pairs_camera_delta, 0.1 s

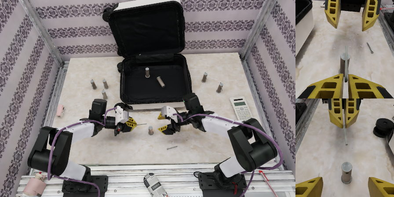R 58 117 948, -88 24 40, 2 -84 54, 50. L -63 124 954, 95 12 28, 7 80 -59, 3. Camera 977, -4 -54 -84

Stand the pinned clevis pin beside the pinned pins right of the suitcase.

R: position x=+0 y=+8 z=+7 rotation rx=-0.6 ry=-0.3 rz=-1.5 grip=+1 | L: position x=-7 y=-1 z=+11 rotation rx=+3.9 ry=+1.0 rz=-5.7 grip=-3
